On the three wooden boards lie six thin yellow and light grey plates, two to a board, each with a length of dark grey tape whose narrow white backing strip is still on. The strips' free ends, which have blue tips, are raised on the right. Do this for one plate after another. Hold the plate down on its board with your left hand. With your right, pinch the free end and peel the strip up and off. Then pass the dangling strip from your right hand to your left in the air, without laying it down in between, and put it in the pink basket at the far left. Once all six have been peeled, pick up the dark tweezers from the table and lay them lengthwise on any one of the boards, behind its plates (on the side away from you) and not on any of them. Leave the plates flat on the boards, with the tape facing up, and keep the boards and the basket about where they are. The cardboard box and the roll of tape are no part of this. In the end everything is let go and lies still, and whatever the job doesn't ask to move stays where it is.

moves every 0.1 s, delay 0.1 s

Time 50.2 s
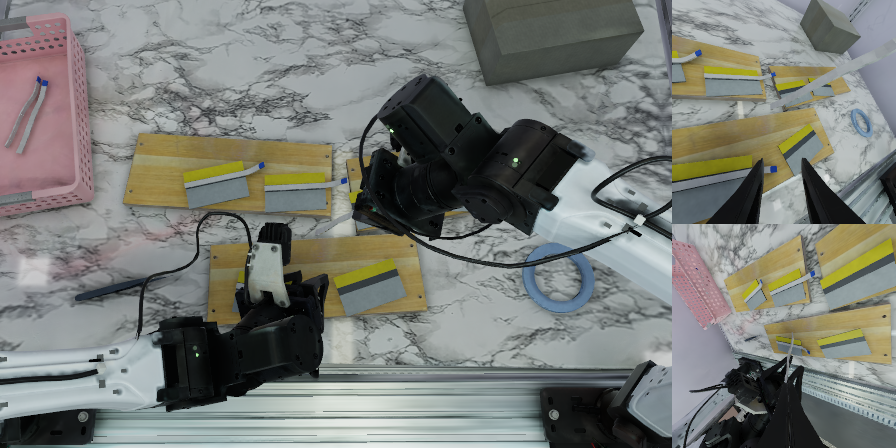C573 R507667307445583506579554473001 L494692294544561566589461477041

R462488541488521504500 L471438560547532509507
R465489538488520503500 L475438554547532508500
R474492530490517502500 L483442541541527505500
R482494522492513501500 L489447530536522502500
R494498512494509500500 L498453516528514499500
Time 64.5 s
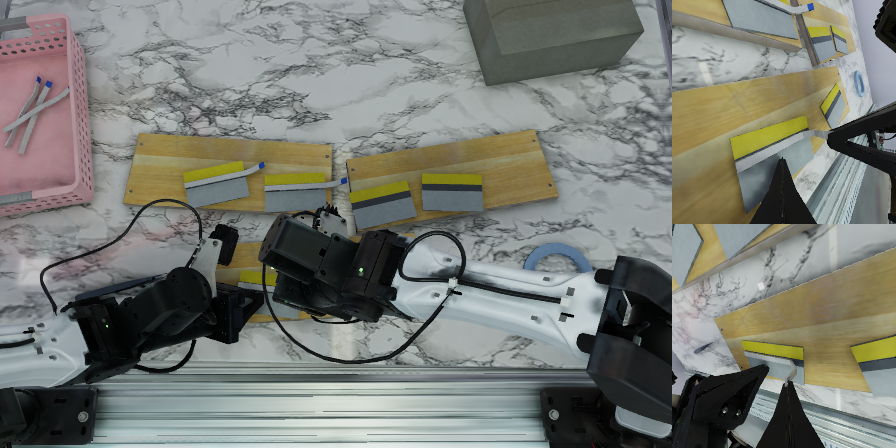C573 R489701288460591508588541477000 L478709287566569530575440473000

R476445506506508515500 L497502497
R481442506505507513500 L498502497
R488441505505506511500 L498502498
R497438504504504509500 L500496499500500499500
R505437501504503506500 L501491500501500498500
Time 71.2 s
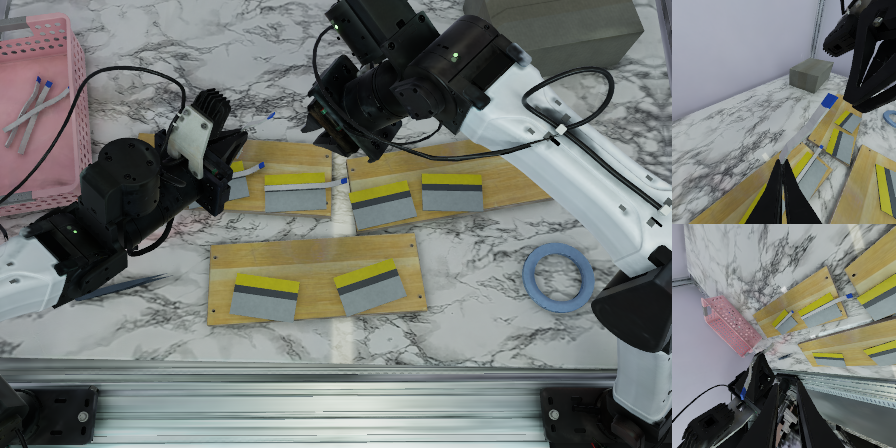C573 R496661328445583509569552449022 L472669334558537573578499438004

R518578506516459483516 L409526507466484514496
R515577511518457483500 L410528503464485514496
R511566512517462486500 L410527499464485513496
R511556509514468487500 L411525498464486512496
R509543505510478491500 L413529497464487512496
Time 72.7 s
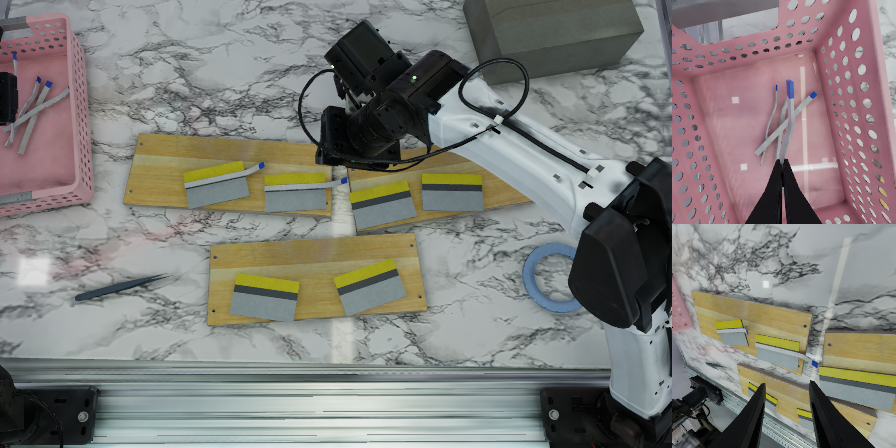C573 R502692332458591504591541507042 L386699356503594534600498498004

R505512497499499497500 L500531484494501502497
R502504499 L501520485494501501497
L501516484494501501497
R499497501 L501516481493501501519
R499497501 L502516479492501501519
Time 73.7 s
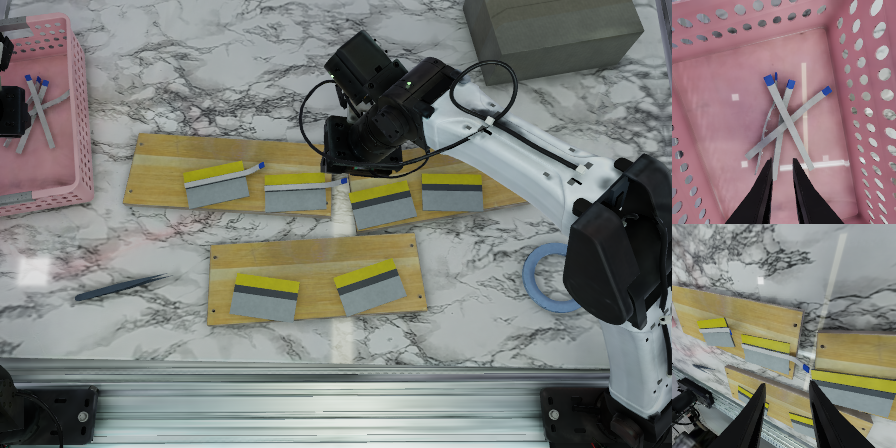C573 R504696332462592502592538508042 L386704354502595531600498498022

R499497500 L534421482501501496500
R499497500 L560443470502501491500
R499497500 L580466463500501487500
R499497500 L591486460500500483500
R499497500 L593499459500499481500
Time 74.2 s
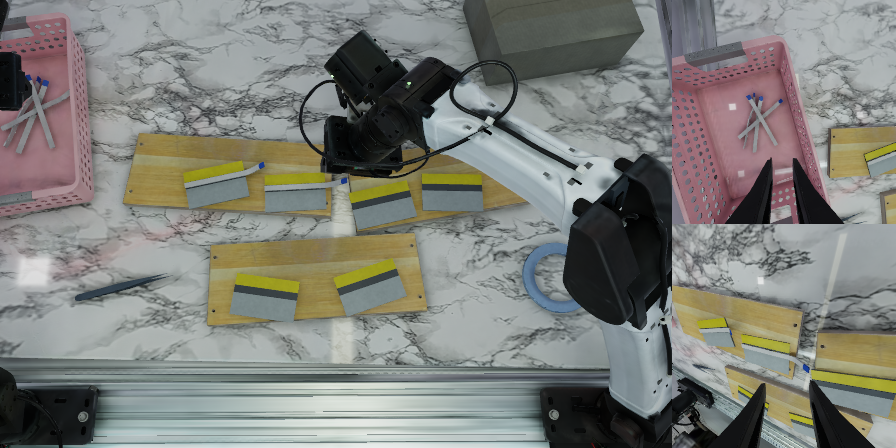C573 R504696332462592502592538508042 L402680352508592539600494494022

R499498500 L591503464502497481500
R499498501 L591499470505496480500
R499499500 L591495475507495480478
R499500500 L590493477508494480478
R500504500499500499500 L588493478509494480489
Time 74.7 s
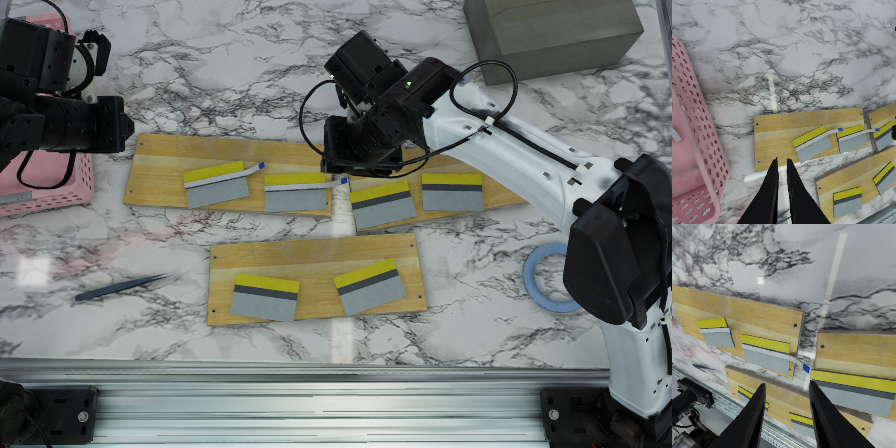C573 R504696332462592502592538508042 L439682339528587541596474489006

R501509499498500498500 L586494479509493480500
R501515498497500497500 L583499481509492480500
R502522497496500496500 L582503483509492480500
R503528497494500495500 L572517488508492483500
R503530496494500495500 L562532491506492486500
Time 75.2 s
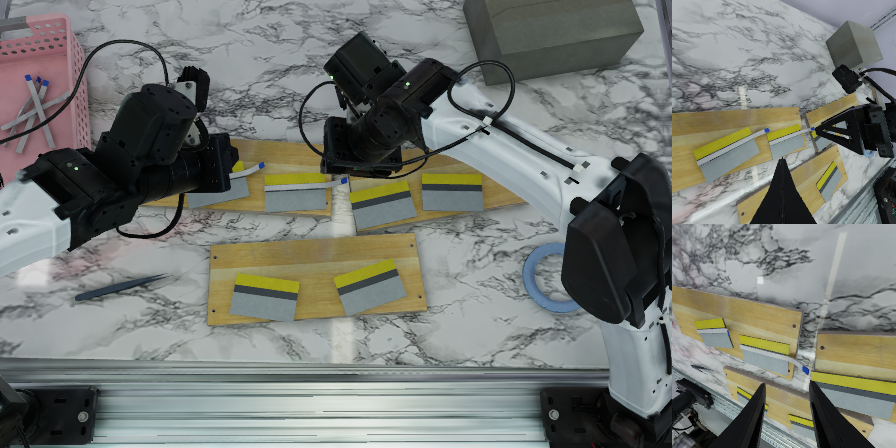C573 R504698332462593501592537507042 L475681329548573549587454484000

R503526497495500496500 L539541496504492490500
R503520497496500496500 L522541500504492492500
R502514498497500497500 L508532504504493494500
R502512498497500498500 L503526504504495496500
R502510498498500498500 L501517502503496497500
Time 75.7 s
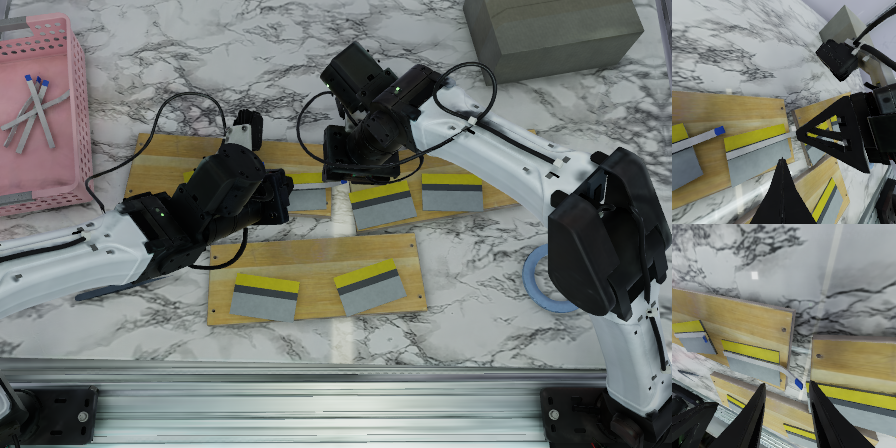C573 R504703331465594498594535506042 L489697327552567553584447486000

R502509498 L500512500503497498500
R502509498 L498508498
R502509498 L497506497
R502508498 L496507496
R501507498 L495509495499499502500
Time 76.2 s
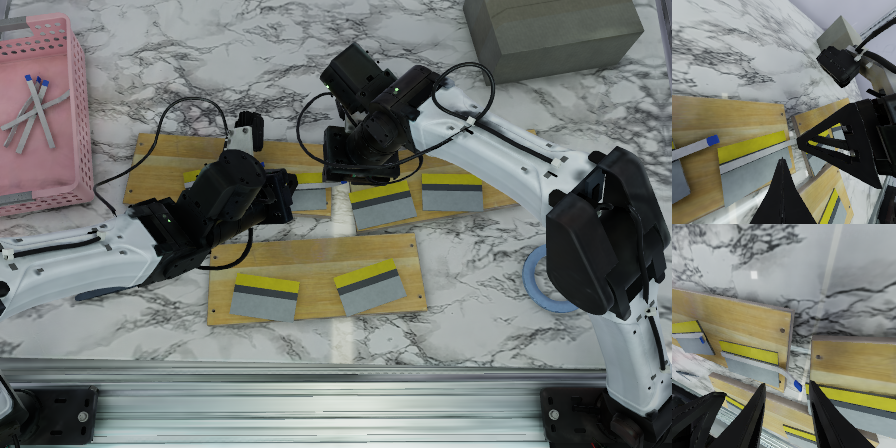C573 R505704331466594498594534506042 L490698328553563556581444486000

R501505499 L495509495499499503500
R501502499 L496506497
L498503499
L498502499
L499502499
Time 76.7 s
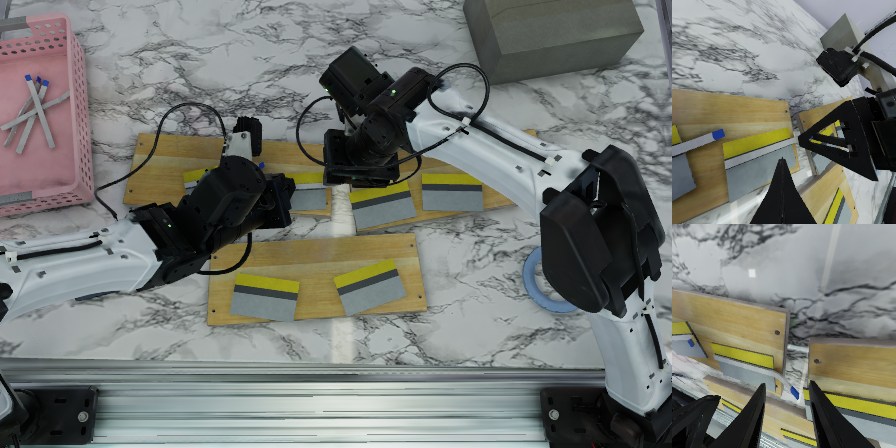C573 R505706331467594497594533506042 L489700327552564557583445487000

L499502499
L499502499
L499502499
L499502499
L499502499
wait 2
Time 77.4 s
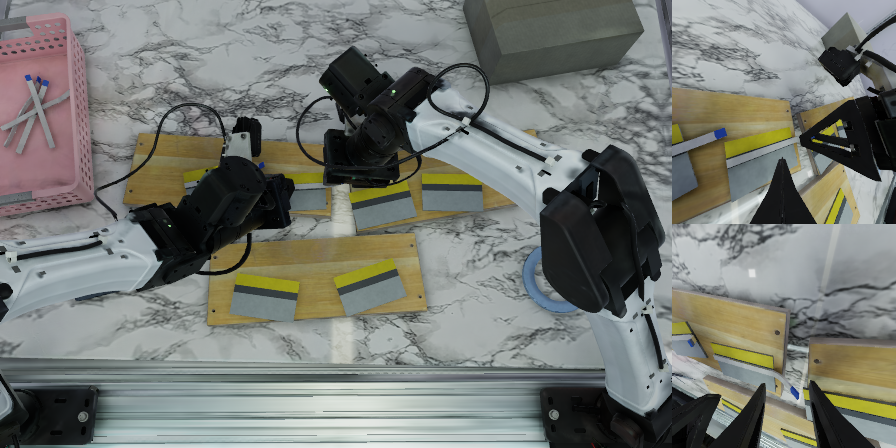C573 R505706331467594497594533506042 L489700327551565557583446487000

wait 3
R499499499 L500502500
R499499498 L500505499499500500500
R498499497 L499514498497500502500
R498499497 L497520497496500503500
R498499498 L497525497496500504500
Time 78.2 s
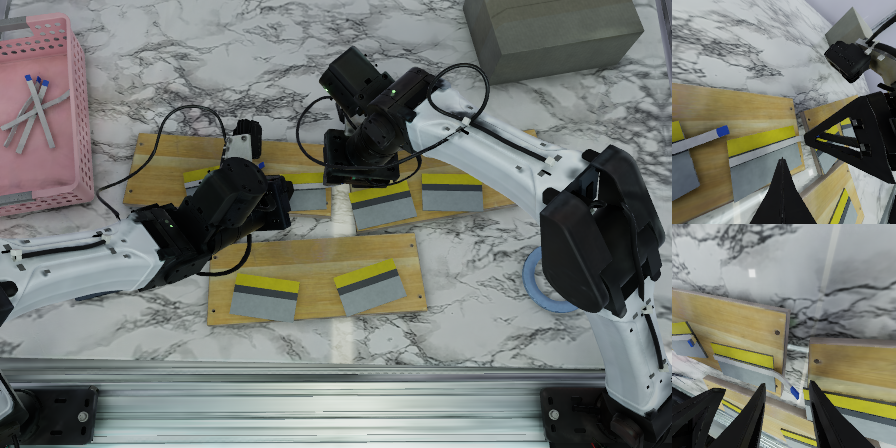C573 R505706331467594497594533506042 L488703327550566556584447488000

R499499499 L496526496496500505500
L498520496497501504500
L498513498498500502500
R499499499500501500460 L498511497498500502500
R499499499500501500460 L498511497497500502500
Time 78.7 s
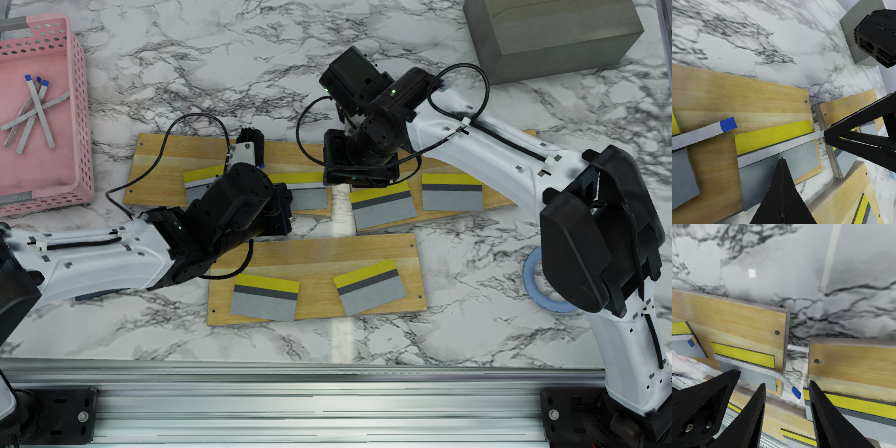C573 R505706331467594497594533506033 L487709326548569554586449489000

R499499499500501500475 L497511497497501503500
L496511496497501503500
R499499498 L496511496497501503500
R499499499 L497511495497501503500
L497511495497501503500
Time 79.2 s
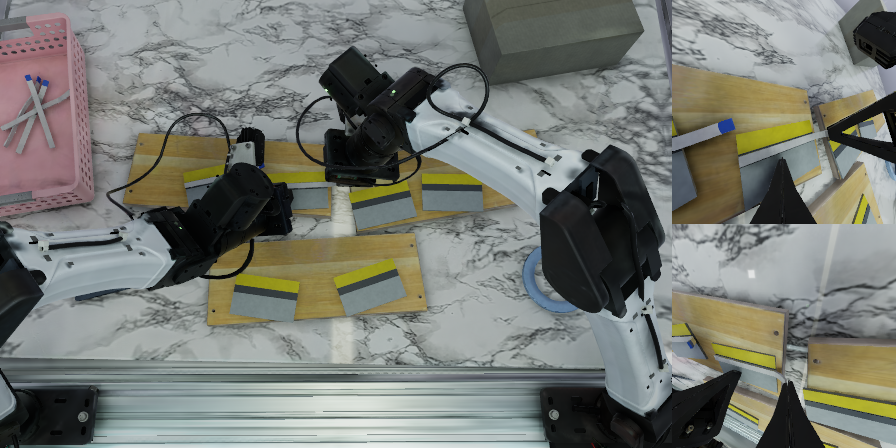C573 R505706331467594497594533504001 L488709327548569554585449489000

L497511496497501503500
R495497499500501501500 L497510496497500503500
R491494499500502502500 L497510496497500503500
R485489499500505504500 L497506496498501502500
R479483499501507507500 L498502497
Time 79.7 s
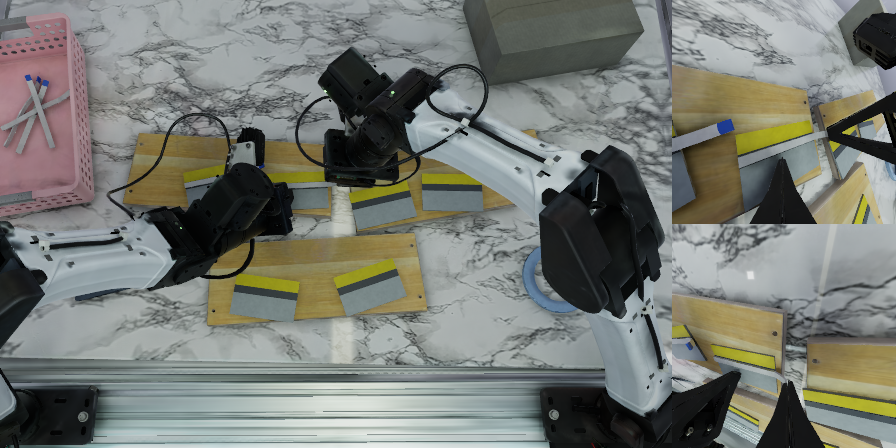C573 R505706331468595498595532503001 L488709327548569554585449489000

R475475499502510510500 L498502497
R472468499503512513500 L498502497
R469462499504513516500 L498502497
R472462500503514516500 L498502497
R477463502502516516500 L498502497
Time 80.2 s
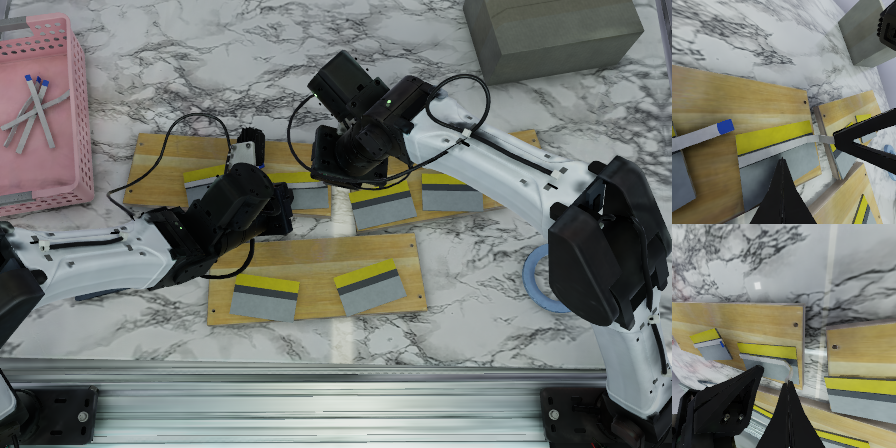C573 R499700329462592504592538491001 L488709327548569554585449489000

R479465504502517515500 L498502497
R481465504502516514500 L499501497
R480463505503515514500 L499501497
R485461506503511511500 L498501498
R491459507503509509500 L498501498
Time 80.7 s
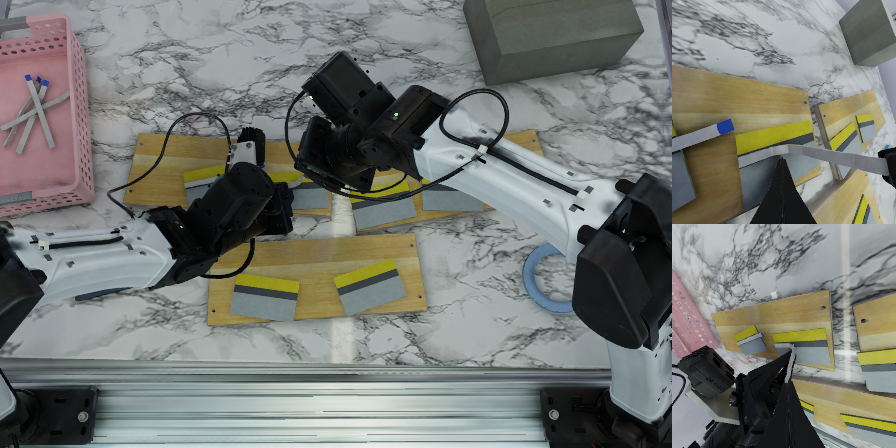C573 R493690328451587512583550476001 L488709327548569554586449490000

R499455508503506506500 L499496498500500499500
R504449509503504505500 L500491498501500498500
R507445509504503504500 L501477500503500496500
R510446508504502504500 L503462502506500493500
R510459506502501503500 L502450502508500490500
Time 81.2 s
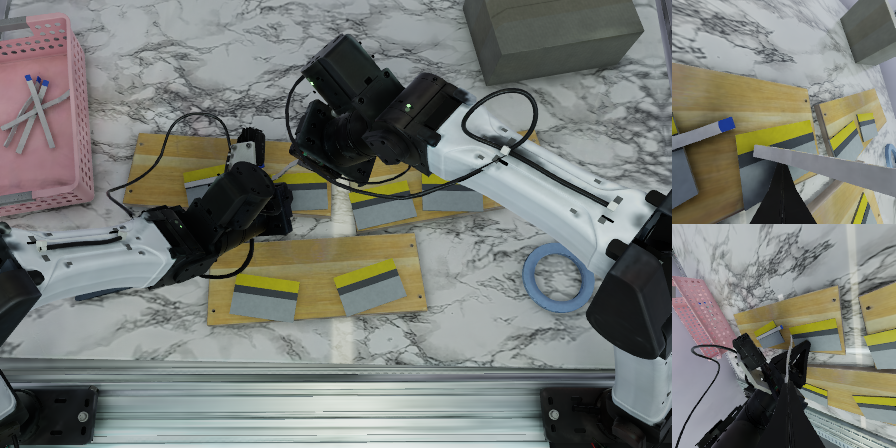C573 R492678328448584515580554472001 L487709326547571552586450490000

R510470507 L504438503511500487500
R507480506499503501500 L501429499517502488500
R504484505498504502500 L497426494522505490500
R499483502495506504500 L493430491530511496540
R496483500493508505500 L490433492537515501540
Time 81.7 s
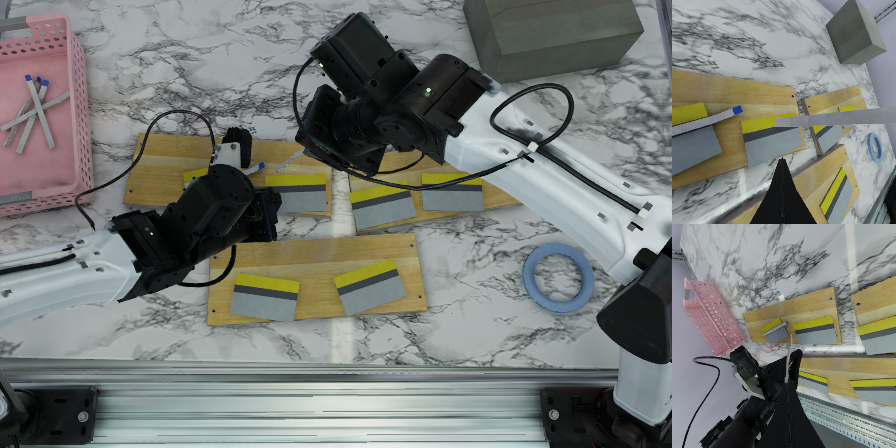C573 R495671328448584515579554470001 L484698320550568553585450483005

R493481498490510506500 L493437500545518505540
R490482496488511507500 L498437507551521506511
R490485495487512506500 L503436513553522505507
R490490494486512506500 L505434514553522504500
R491495495487509504500 L507434514547518500500
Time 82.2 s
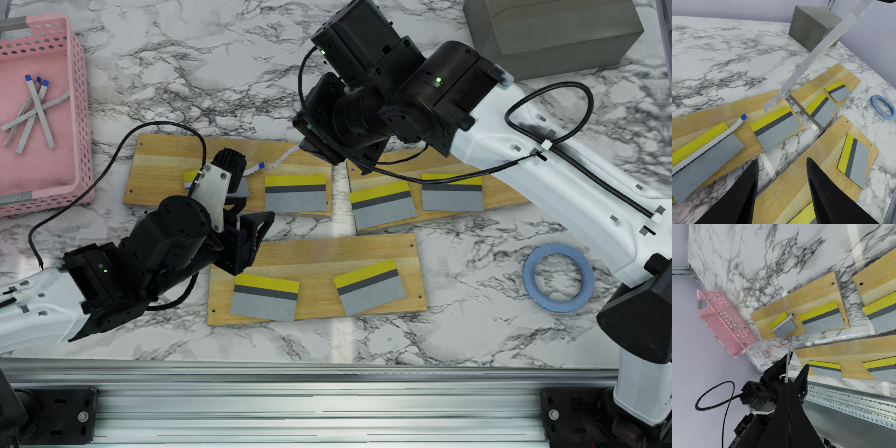C573 R494664326445583514571554455001 L478691315556558559581478445049

R491499495489507503500 L508435513541515496500
R492501498492504502500 L508440514532509492500
R494503500495502502500 L507446513524505489500
R494504501497501501500 L507450512519502487500
R494504502 L506453511515500486500
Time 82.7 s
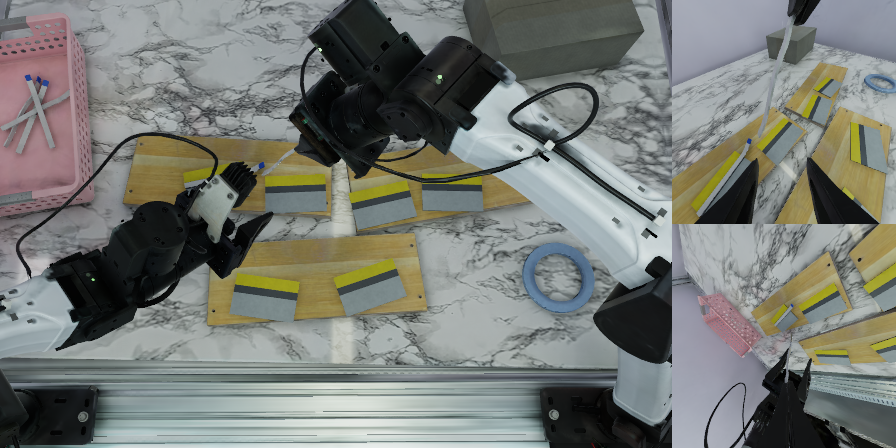C573 R492662324444582510565551445001 L479685315563547562569502428049

R495504503 L505455511514499486500
R495504503 L504456511513498486500
R495503503 L504458510512498486500
R496501503 L505464509510499488500
R498499502 L504473507508499490500
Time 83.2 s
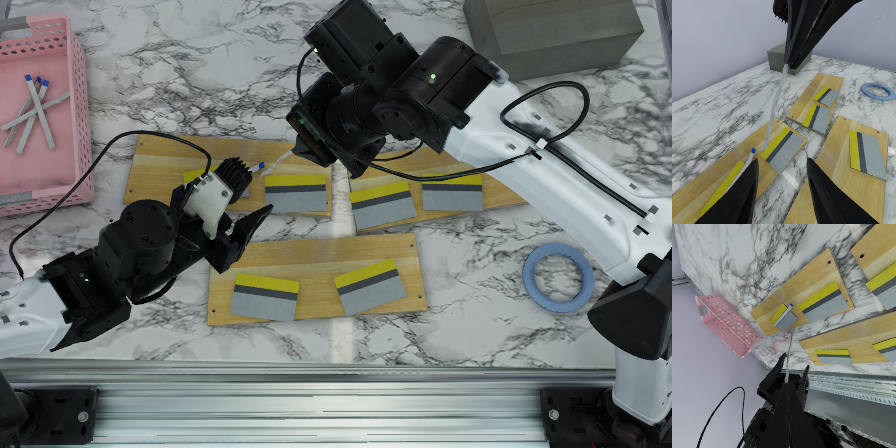C573 R491663325444582509565551444001 L479680316566540564569503427049

R500498501 L504481505506499493500
L504486503504499495500
L503490502503499496500
L502494502502500498500
L502497500
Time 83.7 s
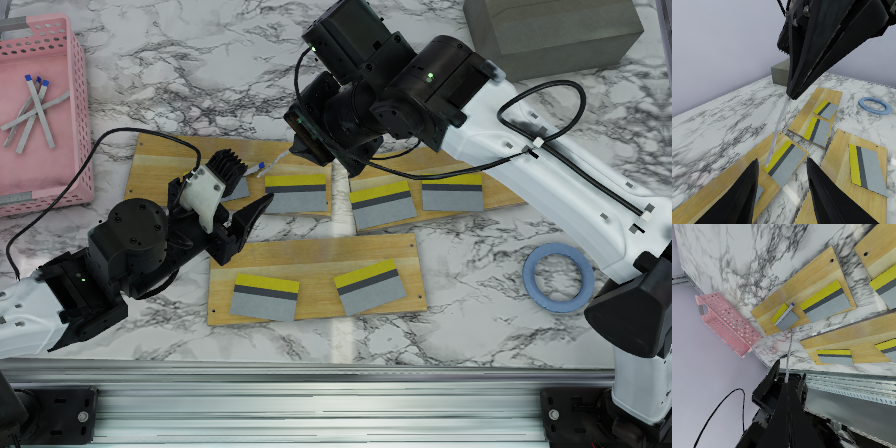C573 R491663325444582509565551444001 L480674318567531567570503428049

hold
L501502499
L500502499
L500502499
L500502499
L500502499
L500502499
L500502499
L500502499
L500502499
L502503501
L504504503
L510506509
L516508515
L521506520
